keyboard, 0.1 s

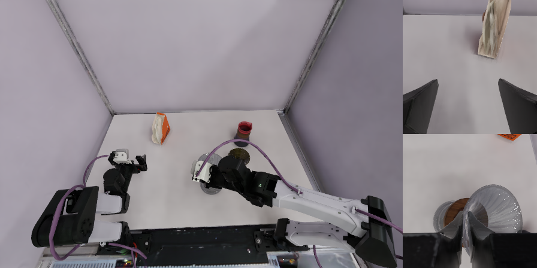R 11 618 319, -72 51 47, 25 -44 86, 6. L -321 696 454, 1 4 100, 100 -3 -1, 86. Camera 808, -1 76 65, 100 1 0

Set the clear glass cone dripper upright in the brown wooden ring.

R> f3 x6
